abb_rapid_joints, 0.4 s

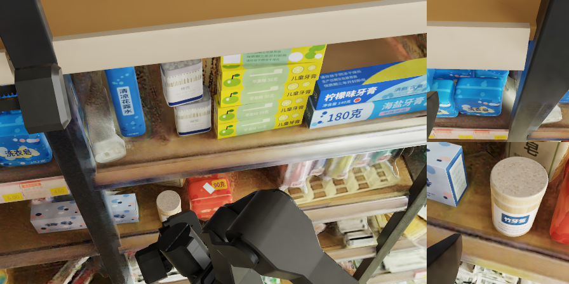R joints 44 160 61 59 24 17, 378 45 -189, 78 21 -59, 27 -96 2, 63. L joints 0 69 73 -43 0 -1, 354 230 286, 78 0 -63, 1 -100 1, 85. Camera -33 45 731, 54 -8 -84, -15 -99 0
T_ROB_R: MoveAbsJ [44.4,159.5,60.6,59.0,23.8,17.0], vmax, fine, tool0;
T_ROB_R: g_MoveTo 63.2;
T_ROB_L: MoveAbsJ [-0.3,69.5,73.4,-43.1,-0.4,-0.9], vmax, fine, tool0;
T_ROB_L: g_MoveTo 85.4;

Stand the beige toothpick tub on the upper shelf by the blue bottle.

T_ROB_R: MoveAbsJ [43.6,162.5,65.9,56.5,24.5,17.7], vmax, fine, tool0;
T_ROB_R: g_MoveTo 64.1;
